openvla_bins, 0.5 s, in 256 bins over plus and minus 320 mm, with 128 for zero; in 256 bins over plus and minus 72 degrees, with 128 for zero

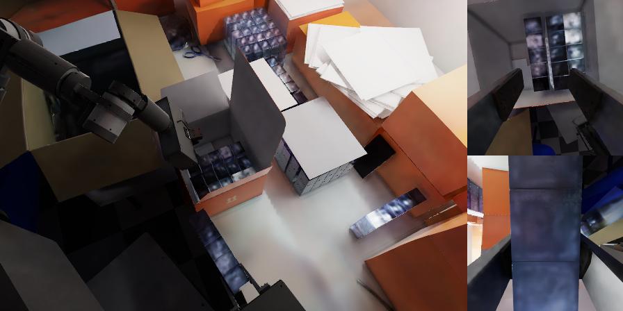R 2 275 675, -51 -52 69, -83 50 -23, 43. L -103 -12 816, 32 34 88, 30 85 -44, 53. Camera 958, 0 -46 -89

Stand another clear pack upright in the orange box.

88 103 141 128 122 115 0 115 147 90 128 153 176 187
